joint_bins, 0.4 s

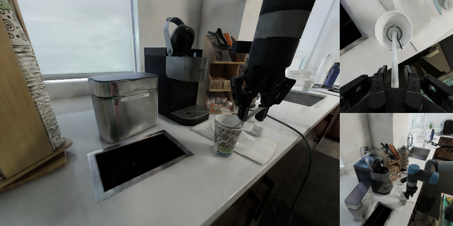R joints -177 -99 113 -104 -90 35, 404 157 180, 0 0 -100, -52 -85 0, 35. Camera 279 493 305, 74 -54 -40, -58 -81 3

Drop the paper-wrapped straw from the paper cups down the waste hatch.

128 128 128 128 128 128 105
